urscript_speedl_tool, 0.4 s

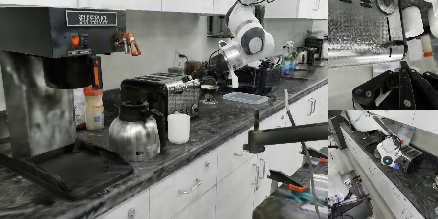R 80 205 1212, -91 41 0, -7 -14 -99, 0. Camera 405, 0 26 97, 100 0 0

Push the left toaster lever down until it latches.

speedl(in_tool([0.004, -0.016, 0.029, -0.01, 0.01, 0.00]), a=5)
rq_move(255)
